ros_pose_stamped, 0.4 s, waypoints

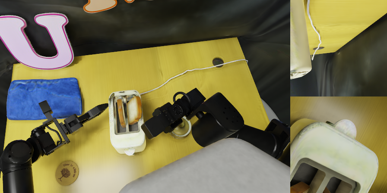R 306 9 144, -4 44 -90, 89 43 17, 0. L 431 157 136, 47 -86 -19, -11 -27 96, 0. Camera 152 44 880, 37 -6 -93, -15 -99 0
right_pose: {position: {x: 0.3057, y: 0.0087, z: 0.1443}, orientation: {x: -0.503, y: -0.834, z: -0.183, w: 0.135}}
right_gripper: {position: 0.0000}
left_pose: {position: {x: 0.4310, y: 0.1569, z: 0.1358}, orientation: {x: 0.763, y: 0.107, z: 0.227, w: 0.595}}
left_gripper: {position: 0.0000}

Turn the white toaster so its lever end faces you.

right_pose: {position: {x: 0.3034, y: -0.0115, z: 0.1453}, orientation: {x: -0.502, y: -0.833, z: -0.189, w: 0.139}}
left_pose: {position: {x: 0.4286, y: 0.1766, z: 0.1328}, orientation: {x: 0.762, y: 0.106, z: 0.221, w: 0.599}}
